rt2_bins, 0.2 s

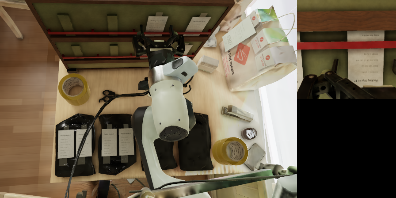R 860 -152 339, 95 22 -21, -22 98 0, 87. Camera 469 -108 899, 28 -9 -96, 14 -98 13

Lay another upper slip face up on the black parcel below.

0 128 128 128 128 128 128 0
